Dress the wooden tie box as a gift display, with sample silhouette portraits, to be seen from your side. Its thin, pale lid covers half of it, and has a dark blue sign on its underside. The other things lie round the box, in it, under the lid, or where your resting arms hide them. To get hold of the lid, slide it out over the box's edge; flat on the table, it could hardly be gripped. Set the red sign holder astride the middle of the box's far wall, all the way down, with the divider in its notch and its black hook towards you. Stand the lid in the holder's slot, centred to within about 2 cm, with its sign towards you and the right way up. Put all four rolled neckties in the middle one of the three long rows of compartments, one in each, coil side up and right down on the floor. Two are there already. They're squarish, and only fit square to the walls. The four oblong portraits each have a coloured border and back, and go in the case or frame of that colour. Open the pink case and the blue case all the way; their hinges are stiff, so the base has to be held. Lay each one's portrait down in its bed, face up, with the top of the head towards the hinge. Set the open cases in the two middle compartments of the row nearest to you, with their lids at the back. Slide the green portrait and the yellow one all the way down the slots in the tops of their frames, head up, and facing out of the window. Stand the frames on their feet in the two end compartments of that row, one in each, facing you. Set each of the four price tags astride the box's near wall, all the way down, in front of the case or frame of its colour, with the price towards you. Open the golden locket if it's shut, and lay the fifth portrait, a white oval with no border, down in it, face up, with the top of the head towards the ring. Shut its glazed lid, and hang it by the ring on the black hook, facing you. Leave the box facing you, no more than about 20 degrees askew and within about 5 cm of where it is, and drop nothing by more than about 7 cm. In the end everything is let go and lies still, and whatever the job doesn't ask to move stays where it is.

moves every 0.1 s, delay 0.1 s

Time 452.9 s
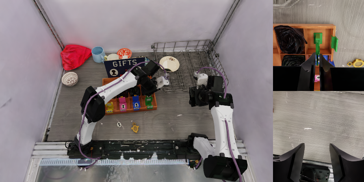C560 R577699347491583555598499518048 L517712365546588506511501401003

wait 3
L500502500500499500498
L500504500
L500506500
L501505500
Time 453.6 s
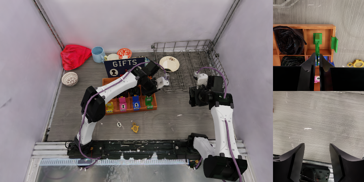C560 R577699347491583555598499518048 L517714364546589505511500401003

L501505500
L501505500
L501503500
hold
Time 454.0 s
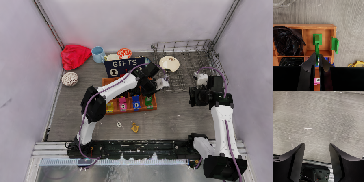C560 R577699347491583555598499518048 L517716364546589505511500401003

L502498501
L501498500
L501498500
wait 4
L500502500
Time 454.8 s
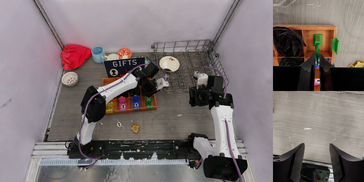C560 R577699347491583556598499518048 L518716365546588506511500401003

L500506500
L500509501
L500512500
L500512500
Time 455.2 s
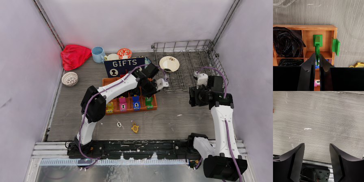C560 R577699347491583556598499518048 L518718365546588506512500401003

L501512501
L500510501
L501510501
L500511501
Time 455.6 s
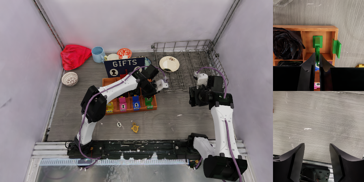C560 R577699347491583556598499518048 L518720365547588506512500401003

L500511500
L500509501
L500506501
L499505500
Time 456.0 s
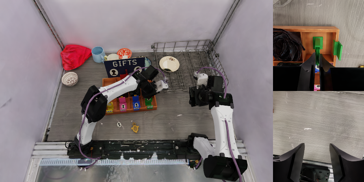C560 R577699347491583556598499518048 L518722365547588506512501401003

L499505500
L499505500
L499504500
L499503500
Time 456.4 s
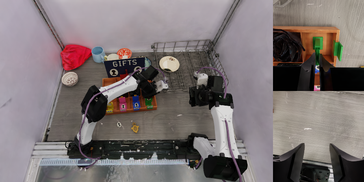C560 R577699347491583556598499518048 L518722365547588506512501401003

L499502500
hold
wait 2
L500500500500500500514
L500501500500500500514
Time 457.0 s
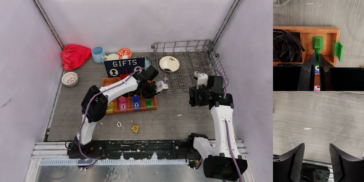C560 R577699347491583556598499518048 L518723365547588506512500401003

L500501500500500500512
hold
hold
hold
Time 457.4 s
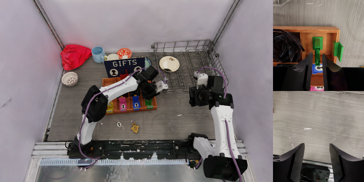C560 R577699347491583556598499518048 L518723365547588506512500401016

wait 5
L500495500
L501490501
L497479501500499500500
L494467502
L482467510501495500507
L469470517501492500507
L458476521501490500505
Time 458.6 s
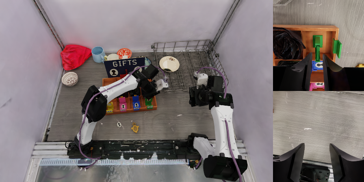C560 R577699347491583556598499518048 L517720366546589506513500401020

L451476521502489500507
L451476517502489499507
L453476514503490499505
L454478513503490499508
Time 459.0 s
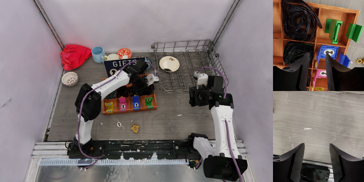C560 R577699347491583556598499518048 L503719372543590510526498403028

L453480513503490499507
L453481513504490499505
L453482512504490499507
L453482510505490499507
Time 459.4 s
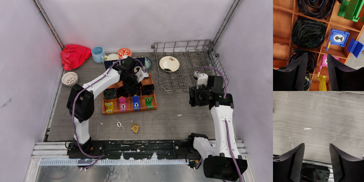C560 R577699347491583556598499518048 L488719376540591513537497407036

L455483509505490499506
L454484507505490499508
L454484506505490499508
L454485504505490500505
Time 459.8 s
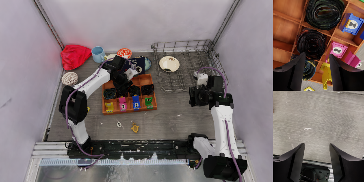C560 R577699347491583556598499518048 L476719378538591517547497412045

L454486502505489500508
L454487499505489500508
L454489498505489500506
L453490495505489500509
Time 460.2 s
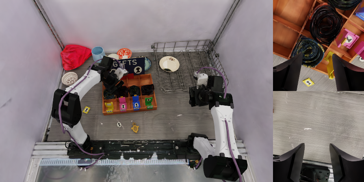C560 R577699347491583556598499518048 L461719377535591521558497419057

L454491494505489500508
L455492492505489501506
L456493490505489501500
L457494488505489501500
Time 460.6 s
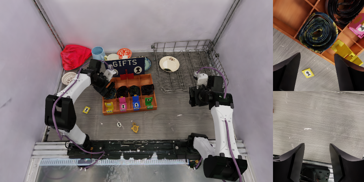C560 R577699347491583556598499518048 L445720374530592526570497429065

L458495486504489501500
L458497484504489502500
L459498482504488502500
L461500480504488502500
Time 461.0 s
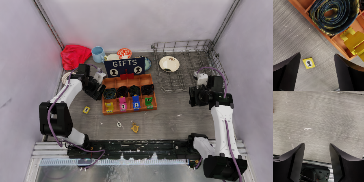C560 R577699347491583556598499518048 L432722368526592530580497440065

L462501478504488502500
L464502477504488502500
L466502477503488502500
L476499485503492502500
